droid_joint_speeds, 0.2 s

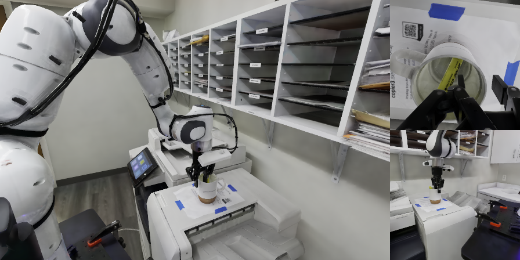R joints 5 25 -5 -125 5 151 -79, 560 5 100, 0 1 -100, -96 27 1, 43. Camera 11 -466 592, 70 64 -32, 68 -74 0

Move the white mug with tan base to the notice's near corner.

[0.02, -0.01, -0.01, -0.01, -0.02, 0.00, 0.04, 0.97]
